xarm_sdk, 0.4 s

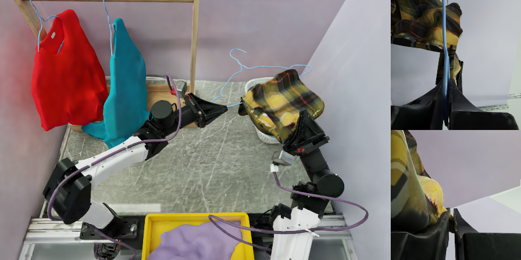R 219 -296 431, 80 43 41, -37 -18 91, 8. L 279 -81 383, 48 -87 12, -5 11 99, 4. Camera -173 29 974, 53 -4 -85, -2 -100 4
right.set_servo_cartesian([218.7, -296.4, 431.1, 65.6, 0.9, 117.7])
right.set_gripper_position(80)
left.set_servo_cartesian([278.6, -81.0, 383.3, 82.9, 0.8, 28.6])
left.set_gripper_position(38)

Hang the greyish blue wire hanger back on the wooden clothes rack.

right.set_servo_cartesian([231.1, -300.2, 416.9, 65.9, -0.5, 115.6])
right.set_gripper_position(0)
left.set_gripper_position(0)
